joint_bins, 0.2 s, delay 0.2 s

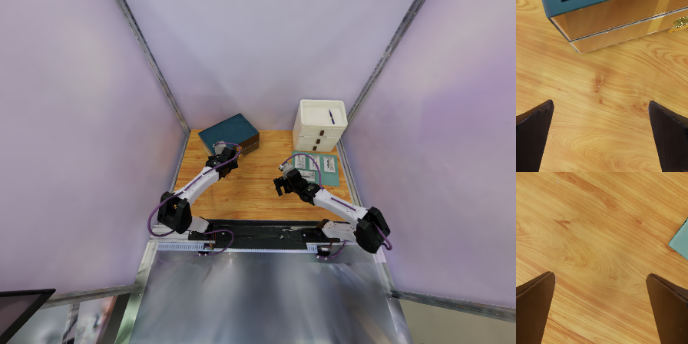R joints 41 68 39 -14 8 7, 253 -108 110, 64 38 -67, 51 -86 0, 85. L joints -25 81 60 -30 -33 -33, 351 230 155, 71 28 -65, 35 -94 -1, 85. Camera -158 25 954, 50 1 -86, 2 -100 0

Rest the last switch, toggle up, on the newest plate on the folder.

128 128 128 128 128 128 255 128 128 128 128 128 128 254
